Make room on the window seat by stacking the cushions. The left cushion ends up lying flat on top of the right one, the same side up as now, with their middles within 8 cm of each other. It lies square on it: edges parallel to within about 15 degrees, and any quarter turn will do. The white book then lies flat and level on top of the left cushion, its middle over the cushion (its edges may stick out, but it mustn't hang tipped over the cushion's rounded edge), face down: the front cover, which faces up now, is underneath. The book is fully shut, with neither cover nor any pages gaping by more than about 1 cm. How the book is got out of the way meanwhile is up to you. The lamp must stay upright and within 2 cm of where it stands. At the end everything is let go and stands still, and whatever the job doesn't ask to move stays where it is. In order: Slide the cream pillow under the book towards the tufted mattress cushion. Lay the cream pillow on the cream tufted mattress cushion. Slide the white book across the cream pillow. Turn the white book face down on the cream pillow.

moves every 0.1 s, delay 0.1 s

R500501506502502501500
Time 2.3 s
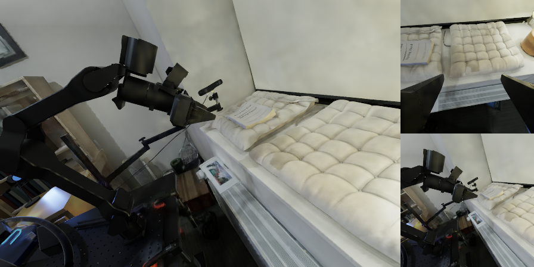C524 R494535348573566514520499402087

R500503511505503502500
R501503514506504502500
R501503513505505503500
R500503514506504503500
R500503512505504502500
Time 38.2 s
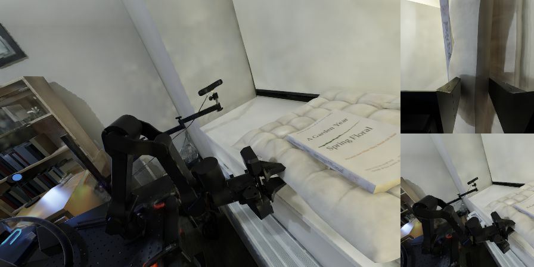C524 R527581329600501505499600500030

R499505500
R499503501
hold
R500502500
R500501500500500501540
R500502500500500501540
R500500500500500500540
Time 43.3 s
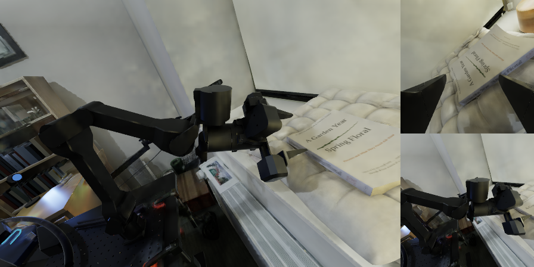C524 R536556328592537511486559420079

R514498500494497501500
R515499500493497501500
R515499501493497501500
R515499501493496502500
R511499501495497501500
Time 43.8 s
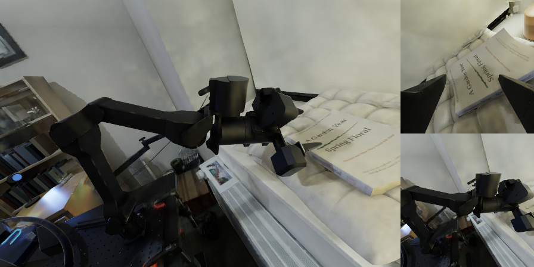C524 R542556329591540512489550414079

R512500499495497501500
R514502500495497501500
R515501500494496501500
R515501500494496500500
R515502501493496501500
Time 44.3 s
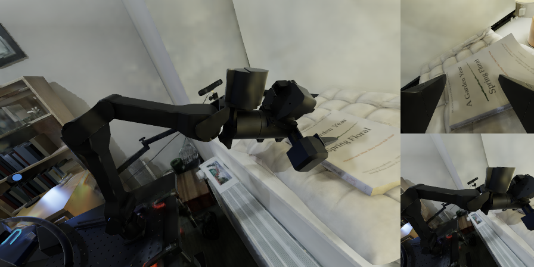C524 R549557329589543513494541409079

R513501500494497500500
R512503500495497501500
R514503501495497501500
R515502501494496500500
R515502501494496500500
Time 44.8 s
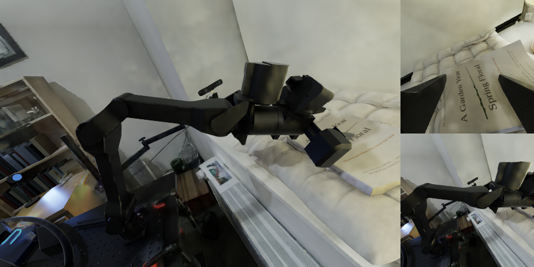C524 R555558329588545514499532405079

R515503500494496501500
R514503500495496501500
R514502500494496500500
R514503501494497500500
R515503501494497500500
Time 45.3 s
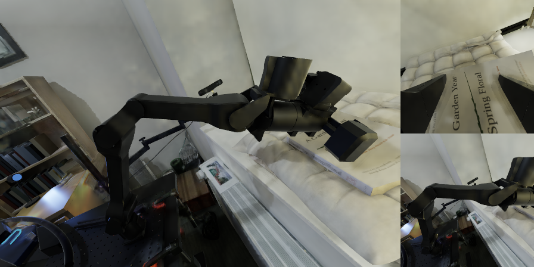C524 R562560329587547516505523403079

R514503500494497501500
R512502500495496501500
R511501499496497500500
R510502499496498500500
R509501501497498500500
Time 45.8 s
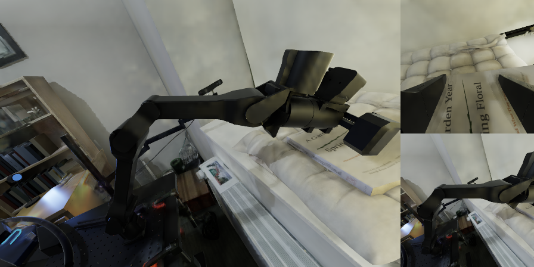C524 R568562329586549517510515402079

R508503500497498501500
R508500500497498500500
R507501499497498500500
R506502501497498500500
R505502500
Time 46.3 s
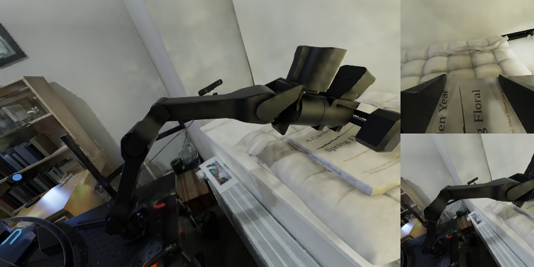C524 R572563329585551517514510401079

R505501499498499500500
R505500500498499500500
R505501500498499501500
R505500501498498500500
R505501500
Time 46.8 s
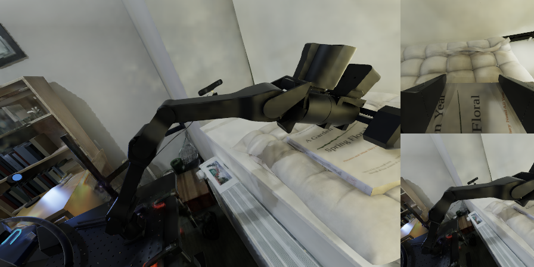C524 R574563329584552517516506401079

R505501499498499500500
R505502499
R504501501498499500500
R505500500498499500500
R505501500498498500500
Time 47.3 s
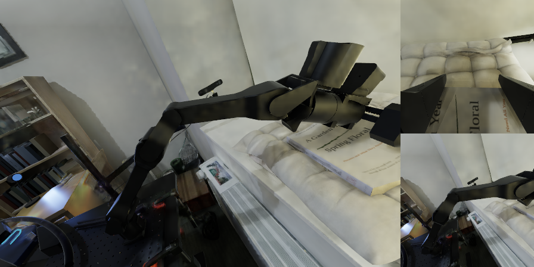C524 R577564329584552517518503402079

R503501499
hold
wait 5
R500502499500501501500
R500503498
R501503498
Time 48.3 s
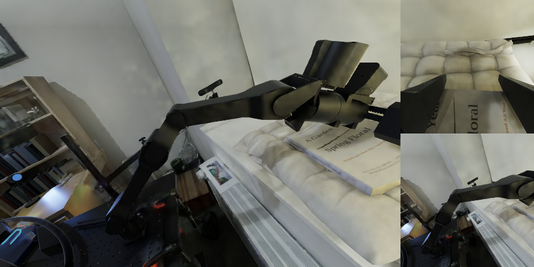C524 R578565329583553517519502402079

R500504498500502501500
R500502497
R500502498499502501500
R501504499
R501505499
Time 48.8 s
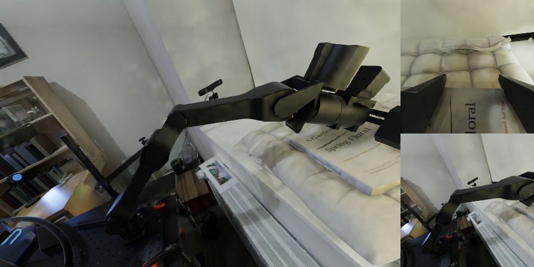C524 R578566328583554515517502401079

R500504499
R500504500
R500504500
R500506500
R499506500
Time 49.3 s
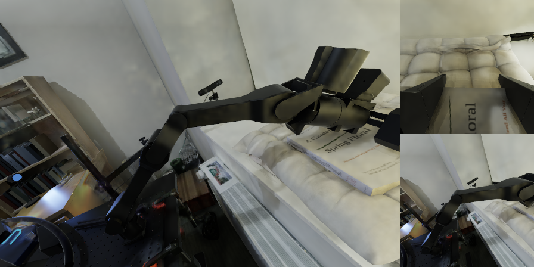C524 R578567328583554514517501401079

R499507500
R500508500
R500508500
R500500500500500500500
R500500500
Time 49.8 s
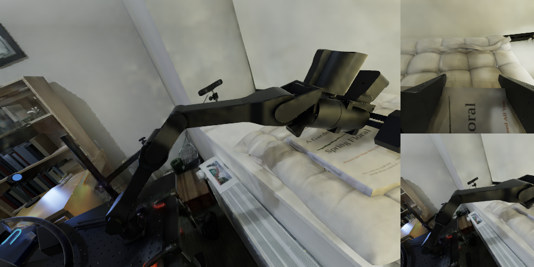C524 R578568328584553514517501401079

R500503500
R500504500
R498505499500501501500
R497508498500502502500
R492507495500506504500
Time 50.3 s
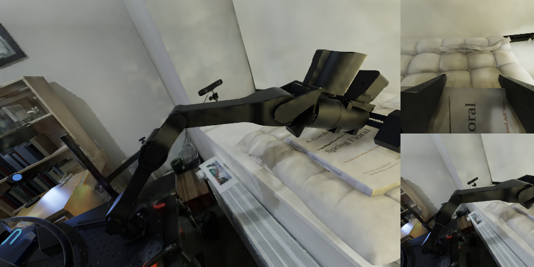C524 R578568328584552514516500401079

R488507493501509507500
R487506492501509507500
R488507492500508507500
R488508492500508507500
R488507491501508507500
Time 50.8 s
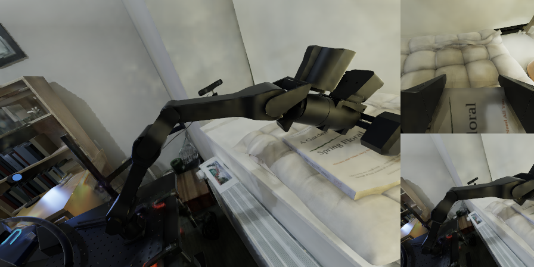C524 R574567326581558504505501400079

R490507493501507506500
R491507494500506506500
R491507495500506505500
R491506493500506505500
R492507494500505504500
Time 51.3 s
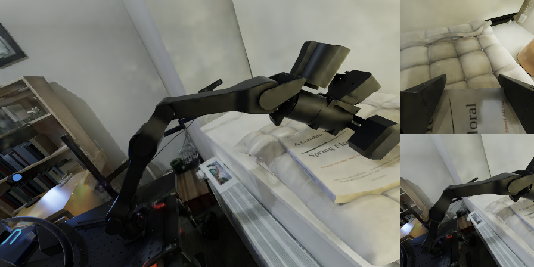C524 R569568323577564496494501400079

R493507494500505504500
R494507495500504504500
R495506497500503504500
R495507496501503504500
R494505495501504503500
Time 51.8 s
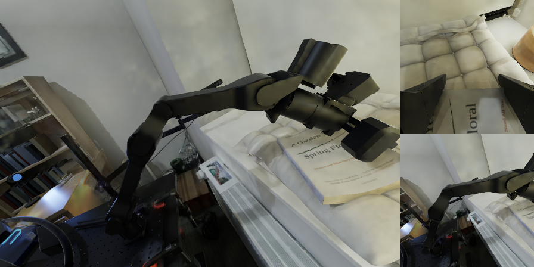C524 R567568322574566492489500401079

R494506496500504503500
R494508496500504504500
R494507496500504504500
R494506496500504504500
R494508497500503504500
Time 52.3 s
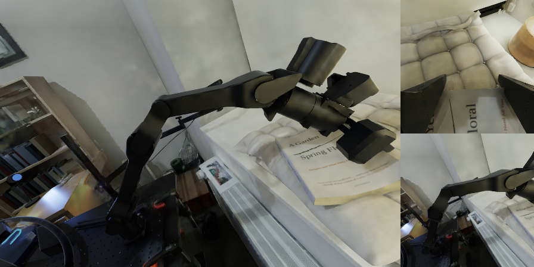C524 R565568320571569488483500401079

R494505496500503504500
R494507496500504504500
R495505496501503503500
R497506497
R498505498
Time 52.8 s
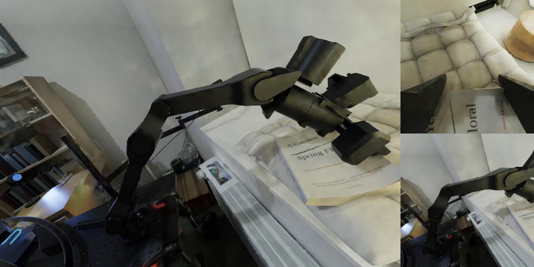C524 R563568319568571485479500402079

R498505499
R498505499
R499505498
R498505499
R499504499
R498505499
R499504499
R498505499
R499505499
R500491499500501501470
R501477499500501501470
R496472497505505495483
